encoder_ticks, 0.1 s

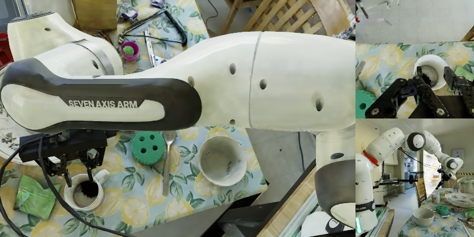R joints 15 49 13 -70 20 96 48, 547 377 161, -51 31 -80, 49 87 2, 38. Camera 404 355 795, 15 -35 -92, -68 -71 16
2217,2609,2196,1248,2276,3142,2596,38

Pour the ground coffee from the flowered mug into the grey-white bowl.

2224,2679,2203,1353,2297,3103,2648,38
